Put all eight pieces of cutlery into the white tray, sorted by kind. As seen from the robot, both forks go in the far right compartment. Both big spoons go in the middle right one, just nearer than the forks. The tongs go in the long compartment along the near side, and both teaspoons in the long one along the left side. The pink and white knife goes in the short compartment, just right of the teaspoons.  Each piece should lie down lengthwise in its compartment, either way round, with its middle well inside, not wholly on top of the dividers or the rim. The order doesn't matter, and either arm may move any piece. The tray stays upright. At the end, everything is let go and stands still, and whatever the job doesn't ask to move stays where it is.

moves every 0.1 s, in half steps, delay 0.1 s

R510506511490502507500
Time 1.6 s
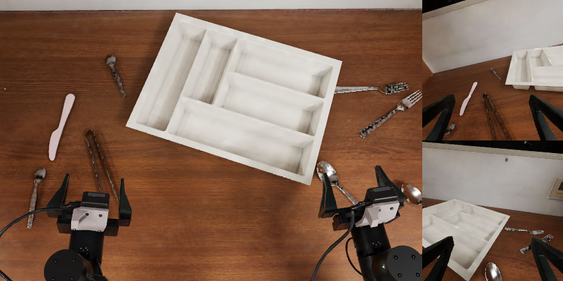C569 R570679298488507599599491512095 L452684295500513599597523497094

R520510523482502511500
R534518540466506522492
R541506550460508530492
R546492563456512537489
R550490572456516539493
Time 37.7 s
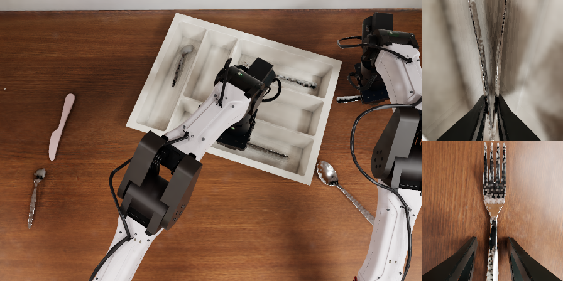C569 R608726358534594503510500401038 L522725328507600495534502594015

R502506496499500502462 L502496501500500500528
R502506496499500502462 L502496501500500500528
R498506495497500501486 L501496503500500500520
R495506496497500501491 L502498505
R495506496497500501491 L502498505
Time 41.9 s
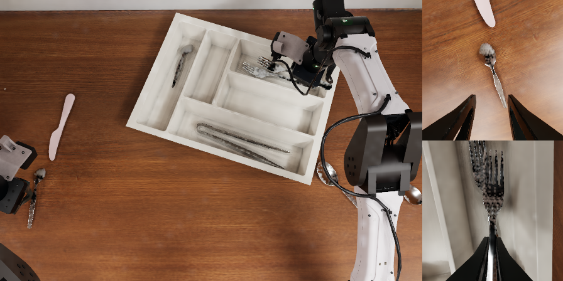C569 R557717368481596521539488591010 L406713294508599515592498462041

R460426510520480509491
R463424514520486509491
R465424513518488508491
R465424513517488510491
R467426513518490508491
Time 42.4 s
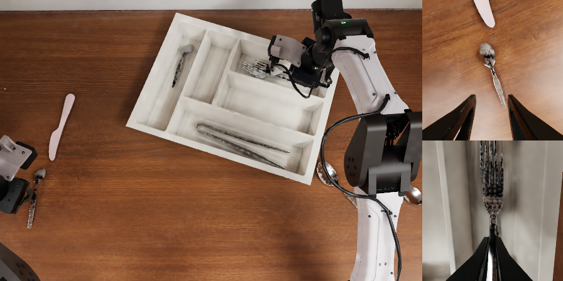C569 R555716368478595520534488593010 L406713294508599515592498462041

R478432514516494508491
R490448513514498504491
R498474510508500502491
R502496505
R503504503
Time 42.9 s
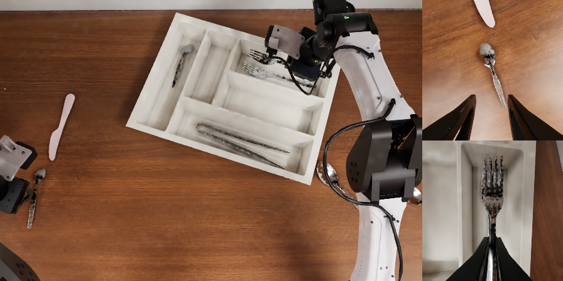C569 R552707369474593527531482593010 L406713294508599515592498462041

R503504503
R503504503
R503504503
R504504502
R503504503
R504504502
R504504502
R502506501
R500508500
R502508501
R503508499
R503508499
R501508498
R496520500 L502504501499490502500
R490532502 L505508503499480502500
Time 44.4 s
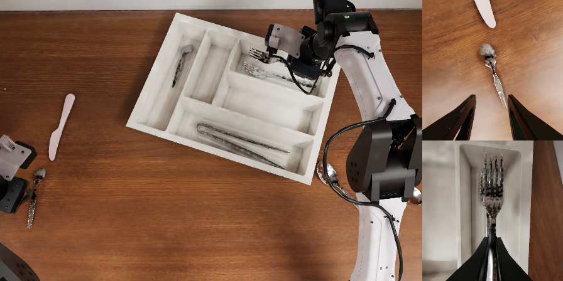C569 R552706371474592529532480593010 L405713294508598515593498462041

R489558499 L511514501500466500500
R489586490491502500491 L516522499498454499500
R490598478485502500491 L523524493497454497500
R496600471481502498491 L525518494496458498500
R497576472485502500491 L520518494498470499500
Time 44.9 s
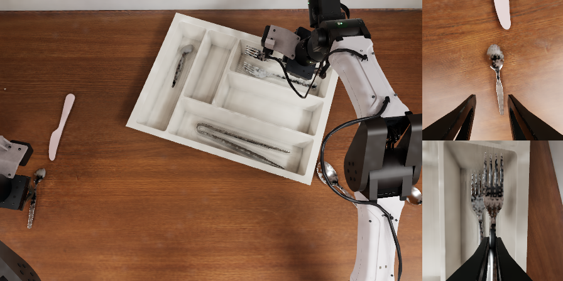C569 R550714374474591532531477592010 L406716295505599516599498484041

R498558477487502500491 L516522494499482502500
R498544477487502500491 L514536493499490502500
R497538479489502499491 L515550492
R497538479489502499491 L518552489
R498536477489502499491 L522552486494498495500
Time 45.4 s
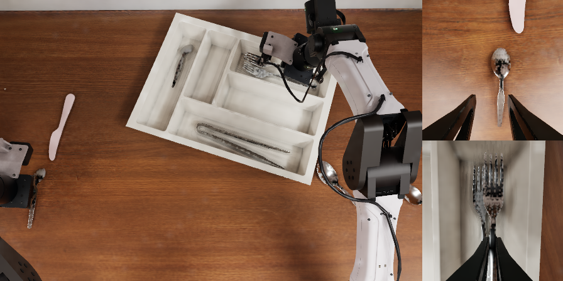C569 R550716374475591532531477592010 L405722296501598519600500492041

R498536477487502500491 L522538486493498497500
R498536477488502501491 L518526489
R498530481491502500491 L518518489
R498522486491502500491 L518516491
R498508495 L518516491
